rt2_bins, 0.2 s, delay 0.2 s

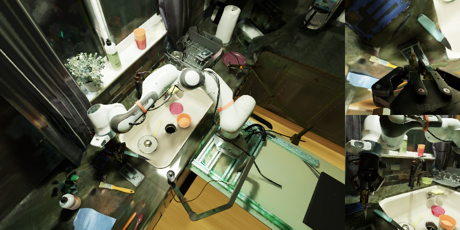R 548 -404 108, 19 36 -91, -86 51 3, 19. Camera 652 64 1182, -41 -32 -85, -62 79 0

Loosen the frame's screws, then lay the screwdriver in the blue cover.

0 133 128 129 124 137 101 255
